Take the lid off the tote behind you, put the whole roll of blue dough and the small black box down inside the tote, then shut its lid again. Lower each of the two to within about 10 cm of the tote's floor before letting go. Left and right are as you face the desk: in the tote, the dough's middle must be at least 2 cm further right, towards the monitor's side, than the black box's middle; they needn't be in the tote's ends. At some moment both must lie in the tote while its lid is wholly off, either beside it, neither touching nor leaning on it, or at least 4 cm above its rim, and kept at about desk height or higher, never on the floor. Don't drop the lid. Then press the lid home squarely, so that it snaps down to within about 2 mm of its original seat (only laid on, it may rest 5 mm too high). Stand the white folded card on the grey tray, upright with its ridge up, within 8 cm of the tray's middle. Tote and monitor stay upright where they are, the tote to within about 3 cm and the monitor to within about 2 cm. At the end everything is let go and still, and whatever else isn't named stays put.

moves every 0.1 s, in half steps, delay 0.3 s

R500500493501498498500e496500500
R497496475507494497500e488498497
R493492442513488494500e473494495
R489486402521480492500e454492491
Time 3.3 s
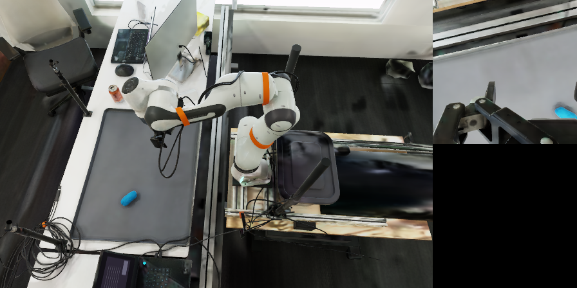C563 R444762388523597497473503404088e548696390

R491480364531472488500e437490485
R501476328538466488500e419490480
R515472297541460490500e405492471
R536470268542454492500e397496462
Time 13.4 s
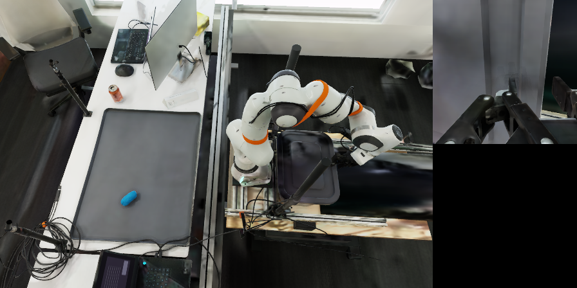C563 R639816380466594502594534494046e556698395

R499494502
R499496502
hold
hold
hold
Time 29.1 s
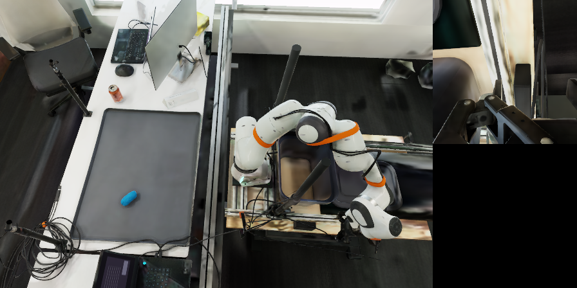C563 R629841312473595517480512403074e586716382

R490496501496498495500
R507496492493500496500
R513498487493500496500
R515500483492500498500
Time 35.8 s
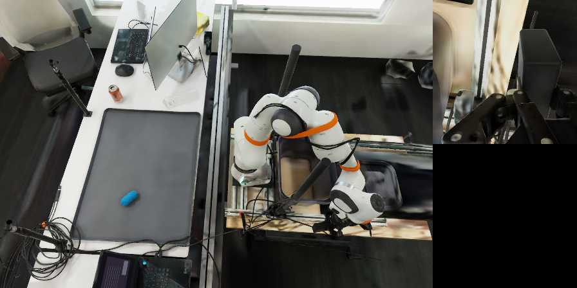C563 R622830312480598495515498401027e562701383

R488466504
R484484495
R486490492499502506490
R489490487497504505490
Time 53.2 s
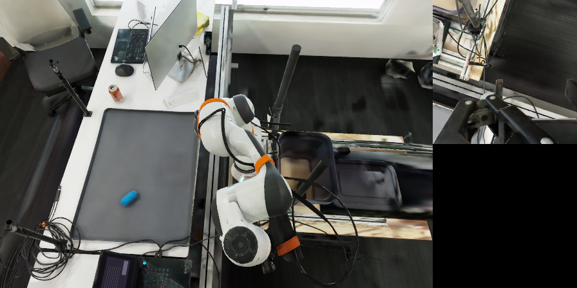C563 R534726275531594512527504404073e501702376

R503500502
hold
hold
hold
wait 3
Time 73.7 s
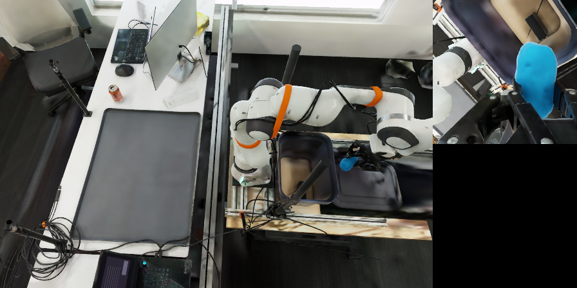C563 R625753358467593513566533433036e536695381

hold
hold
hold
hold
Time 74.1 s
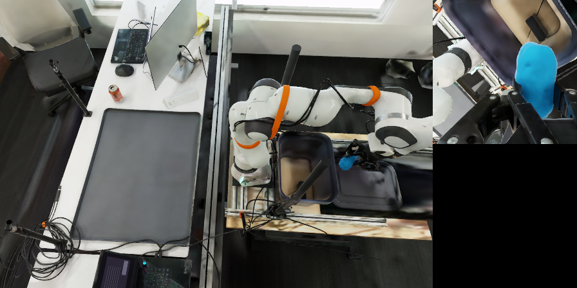C563 R625753359467593513567533433036e535695380

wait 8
R501498498
R501496498
hold
hold
hold
hold
hold
hold
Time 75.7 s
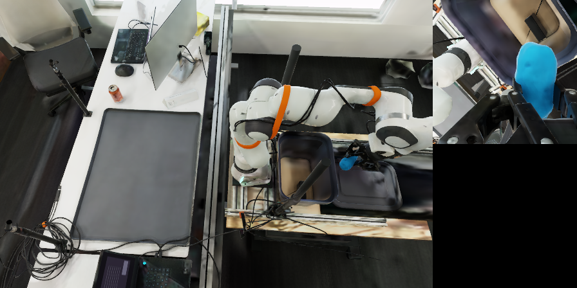C563 R625753359467594513566533433036e536695381

R491528511504492500490
R483554520509486501490
R483556520509486501490
R479574527513484498490
R476584532515480495490
R470594538517478494490
R472572535516482493490
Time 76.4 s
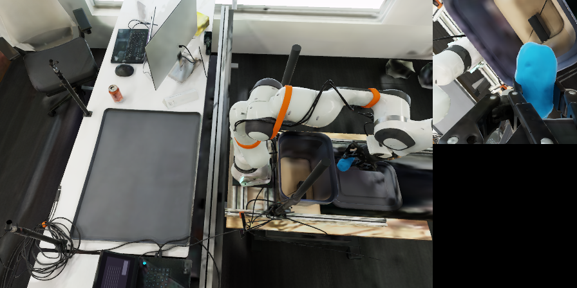C563 R624758360464592513568535436036e536695381

R472574539517482491490
R473578542518480490490
R470590547521478489490
R473570542518484490490
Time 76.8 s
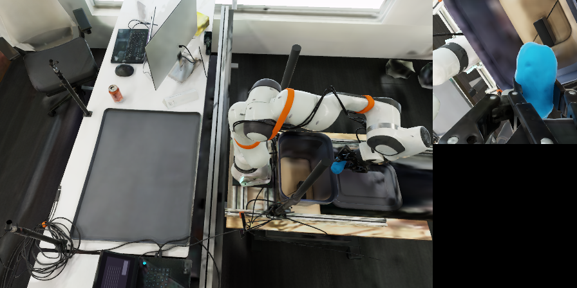C563 R622769362462591515573539444036e534695380

R472574544518484490490
R472578546520482486490
R471590553523480486490
R474570547519484488490
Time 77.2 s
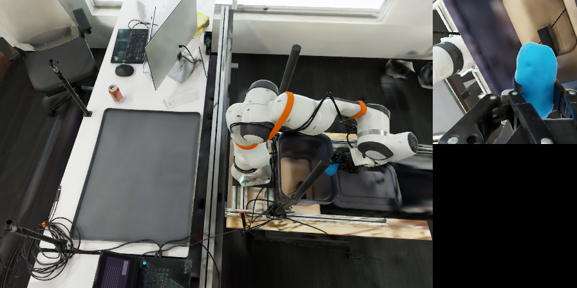C563 R619779365462591517578541452036e531695379

R473574549517484487490
R476578551518484485490
R473590556521482485490
R476570548517486487490
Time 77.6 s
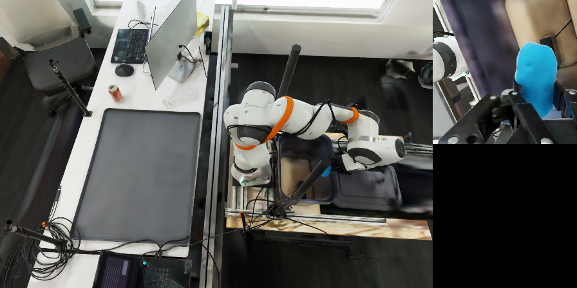C563 R616790367464591520582541461036e529696377

R475574550517486487490
R477578554516484484490
R475588557520482482490
R478568552515486486490
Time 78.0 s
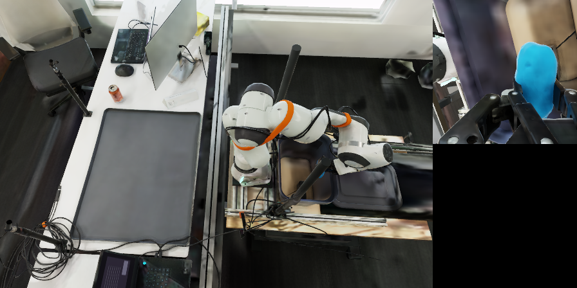C563 R614800371466591523586540469036e527696376

R477572554516486484490
R478576557517486482490
R477588561519484481490
R477568554515486486490
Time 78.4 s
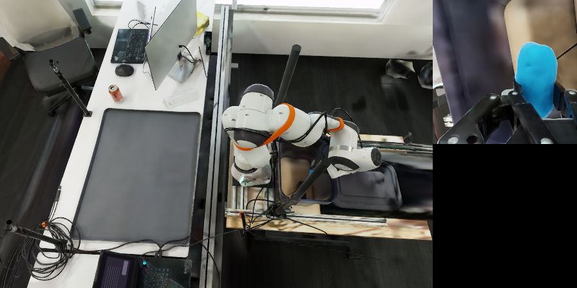C563 R612811374469592525590537477036e527696375

R479572555515486486490
R482578557514486485490
R483592560514484485490
R482576550511488490490
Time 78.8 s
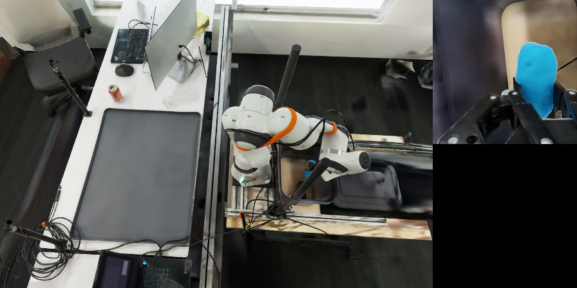C563 R610821377473592528593533484036e527696374

R484582546508488491490
R488588547505488491490
R489600549503486490490
R485580540501488494490
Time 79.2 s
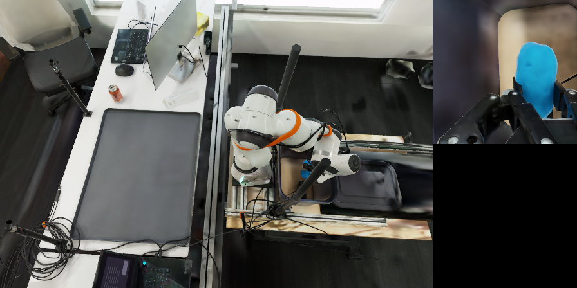C563 R609831382477592532596527491036e530696374

R485586533490488494490
R489588531485488491490
R488590532482490491490
R482580526483490494490
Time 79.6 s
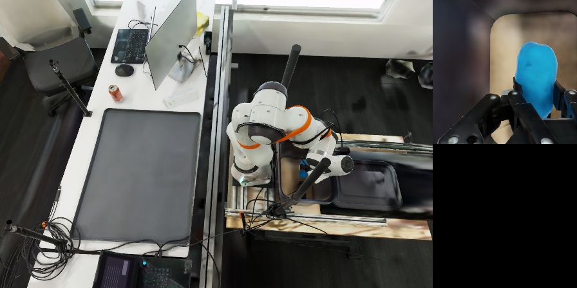C563 R609842387480592533597523495036e540696379

R481572516478492494490
R481564512476492493490
R481556512477494491490
R478550513481494493490
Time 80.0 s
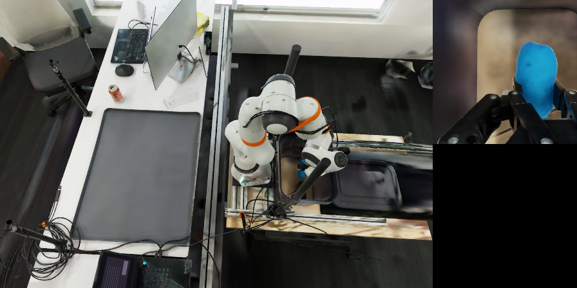C563 R611852390484595526598518497036e550696389

R476542509483496494490
R475534506486496496490
R475530506486496496490
R477528507487496495490
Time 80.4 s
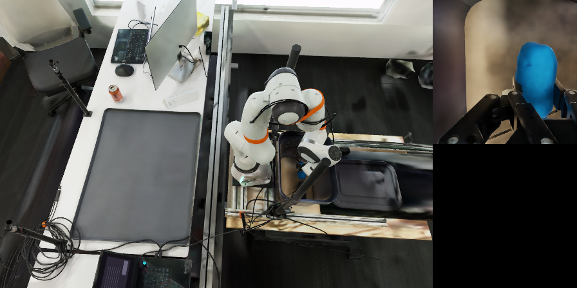C563 R612858391488598517599513496036e556698398

R477530507487496495490
R474526508487496495490
R474520505490496497490
R473514502494496499490
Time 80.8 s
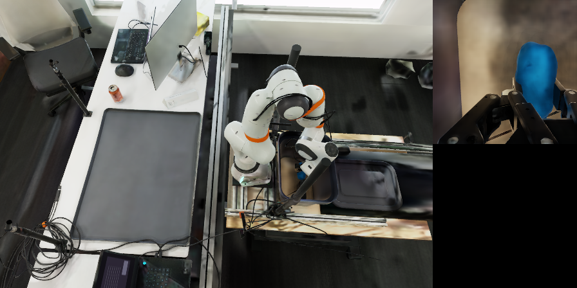C563 R612862392490599511599510496036e560700404

R474508501
R476506502
R477504503
R479504504
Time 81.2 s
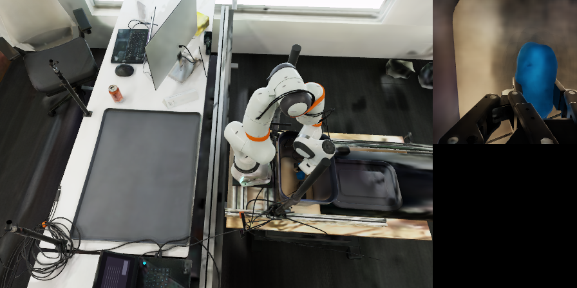C563 R612864392491599507600509496036e561701407

R485502505
R491498507
R499496506
R501496505
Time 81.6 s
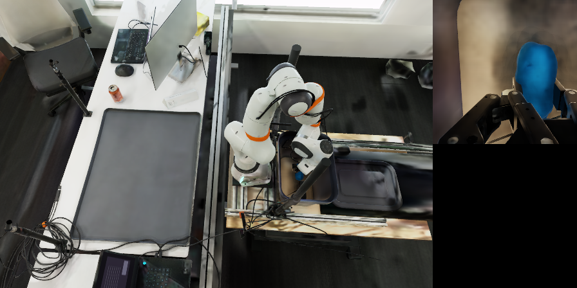C563 R610865391491599506600509497036e562702408

R501496505
R501496505
R501496503
hold
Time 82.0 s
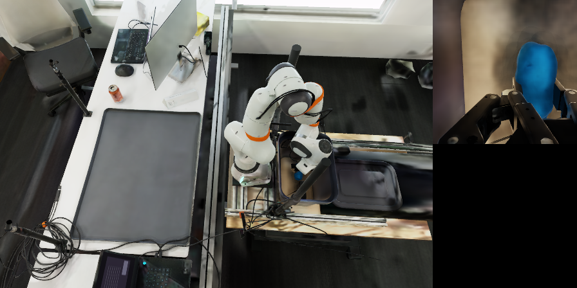C563 R609865392491599506600509498036e561701408

hold
hold
hold
hold
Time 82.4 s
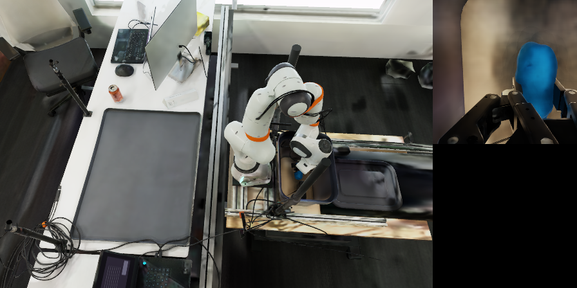C563 R609865393492599507600508498036e561701407

R499500497497502501522
R499500497497500501522
R501500498499500502522
R500502500499500502516
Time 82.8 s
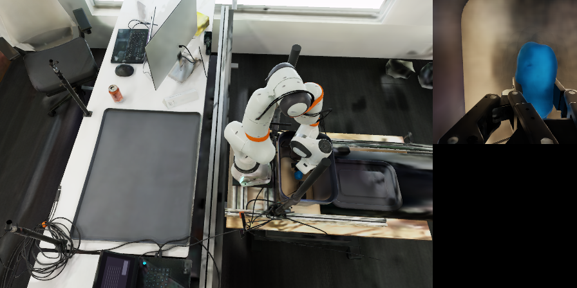C563 R609864393492599507600508498036e561701407

R500502500500500500507
hold
hold
hold
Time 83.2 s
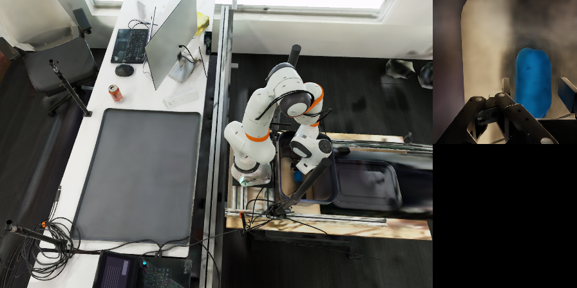C563 R609864392492599506600508497058e561701407

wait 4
R498492496507502504500
R495484492513502510500
R488456488526508515500
R488430488536514522500
R490396489543526521500
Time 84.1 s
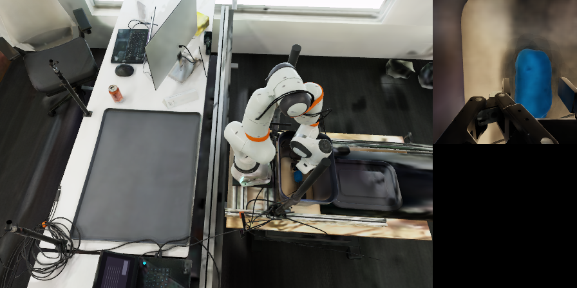C563 R609864392491599507600509498058e560701406

R491372495546534521500
R493354500541542517500
R496342502535546516500
R504338498526548515500
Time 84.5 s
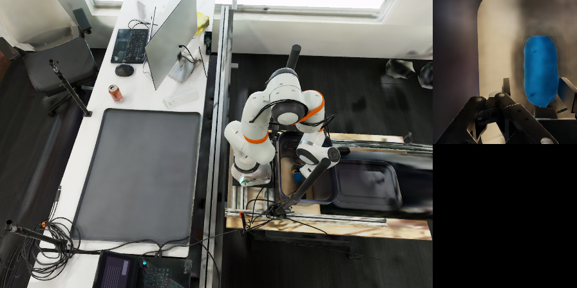C563 R607857388481596519598520493058e553698394

R512338491517550515500
R528344477508550514500
R540352464501550514500
R559370449493550515500
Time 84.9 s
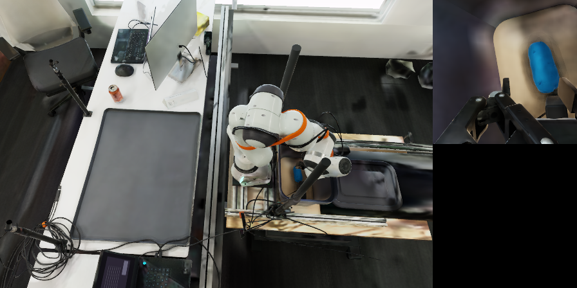C563 R607836387481590538592530474058e532696374

R573384436488548516500
R577416437485542517500
R575442440488538516500
R576462443488534516500
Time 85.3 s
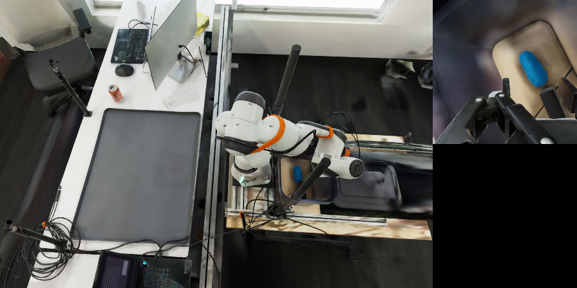C563 R615815382490589544580534451058e518699369

R553482457491524515500
R556496457491524518500
R563506456491526518500
R578508451492530516500
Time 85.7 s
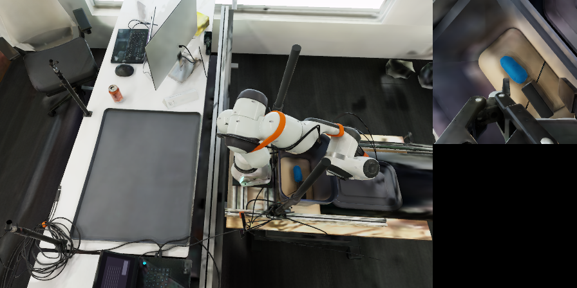C563 R627805374497591541568532434058e521698371

R586522446492532516500
R589534444494534517500
R592546441493534519500
R568538452492524516500
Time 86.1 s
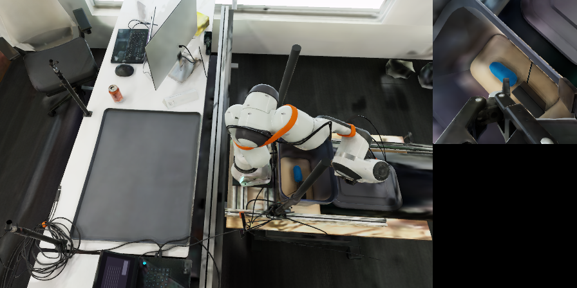C563 R636804369499592539557533425058e532696376

R565546453492522516500
R568548457495524516500
R573554453498528515500
R554542456496520514500
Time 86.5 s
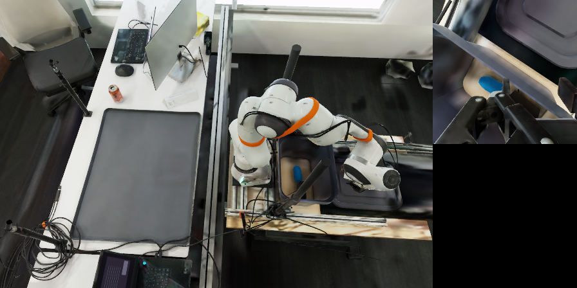C563 R647809364501592539542535416058e548697384

R554548456498520515500
R558550458500522516500
R566556456500526516500
R553544462501520514500
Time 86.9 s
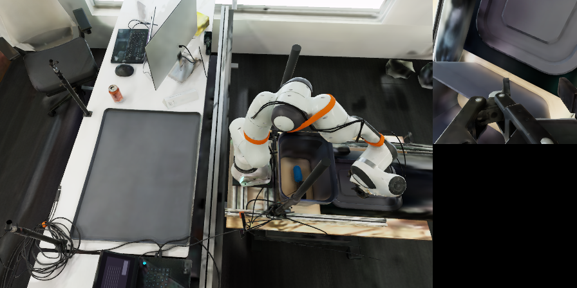C563 R656816359502593538529535411058e563701390

R556548461498522515500
R558544462499522513500
R558540465500522512500
R553536466500520512500
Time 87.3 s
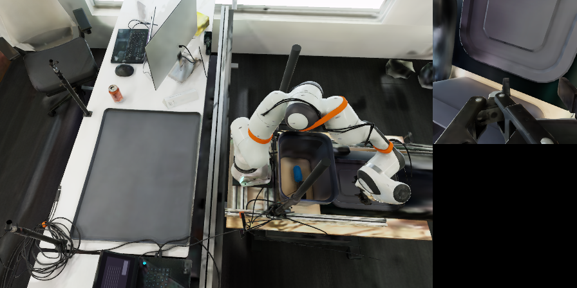C563 R663824354503593537516536408058e576707394

R543526472501516510500
R538518476499514509500
R533512480500512507500
R531506484501510505500
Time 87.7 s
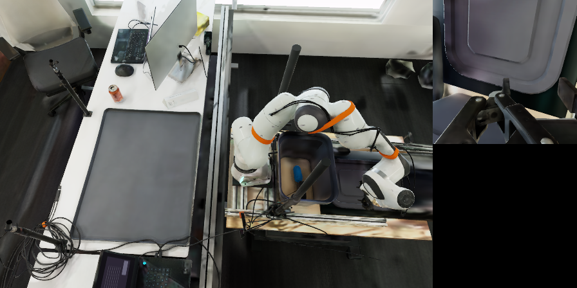C563 R670830350503593536505535407058e585714394

R528504484501508505500
R525502485501508505500
R524502487501508505500
R523504488501506505500
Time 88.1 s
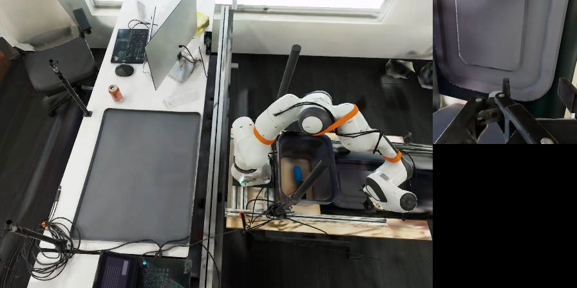C563 R673834347503594534498534406058e589718394

R521502489502506504500
R517500491
R513496494
R511492497
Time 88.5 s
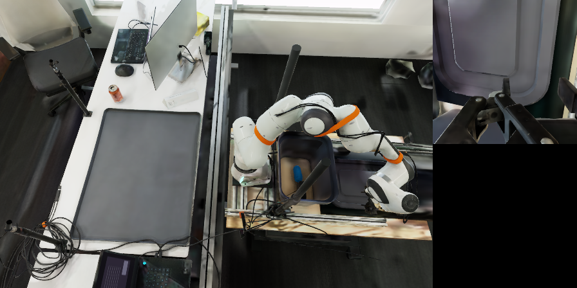C563 R675835345504594533494533406058e591720393

R510490499
R510492499
R505496499
hold
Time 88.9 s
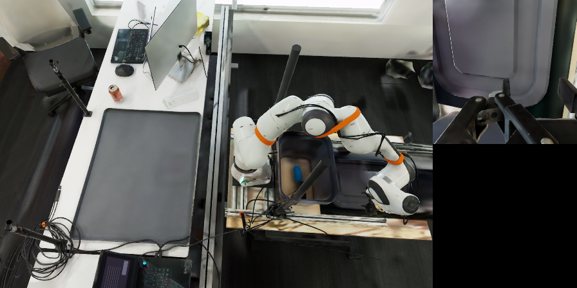C563 R676836345504594534493534406058e592721393

hold
hold
hold
hold
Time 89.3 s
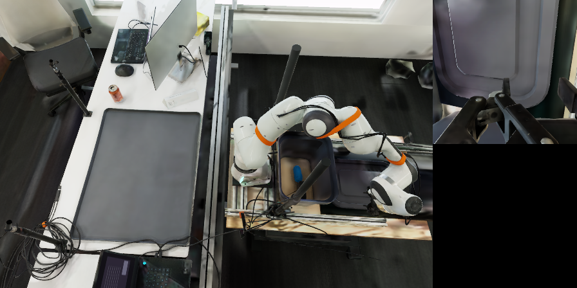C563 R677835345503594535493535406058e593722393

hold
R519520492500500500488
R538542488500498500488
R543552486499498502491
R554568483
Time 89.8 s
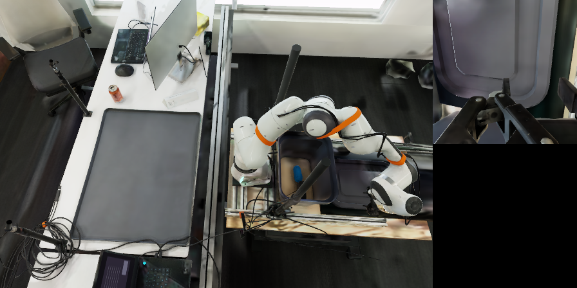C563 R678835345503594534492535406057e594723392

R560576482
R562574481
R560576485
R556572489
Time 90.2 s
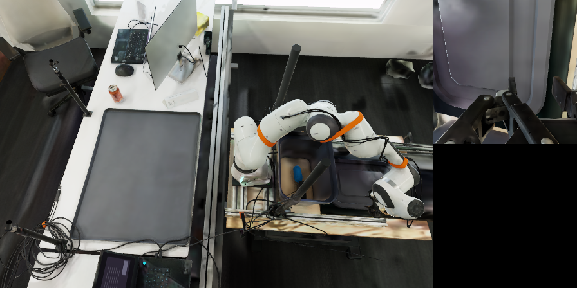C563 R683841343503594534492534406046e598729391

R551566493
R543554495
R533544499
R527534502
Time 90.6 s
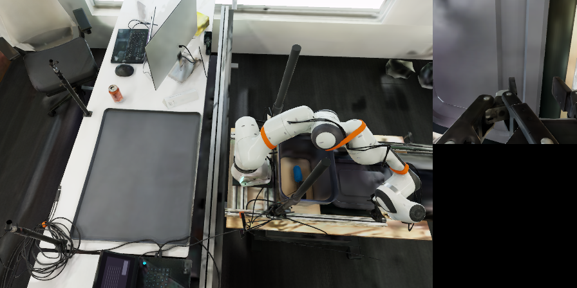C563 R690853341502594534493534406046e604739387

R520526505
R519520504
R517516503
R516514500
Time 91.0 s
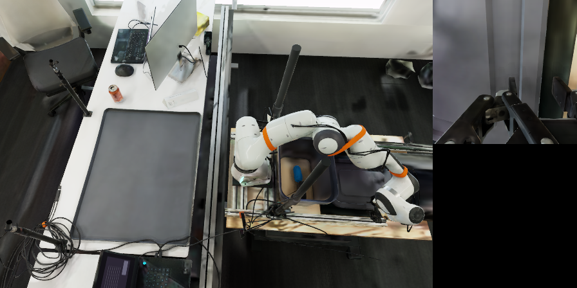C563 R693860342501594534493534406046e607746386

R516516500
R516516500499500495500
R515512498497500493500
R516508496497500493500
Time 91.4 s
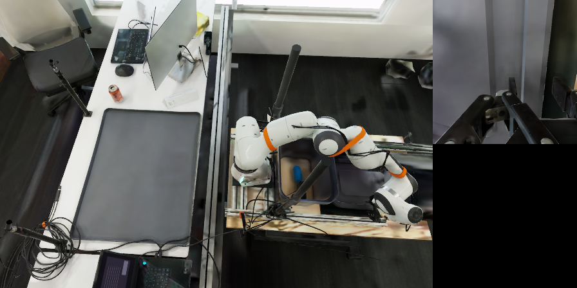C563 R693863343500594535493535407046e608748386

R516504493497500493500
R516500493497500493500
R516500493497500493500
R516500493497500493500
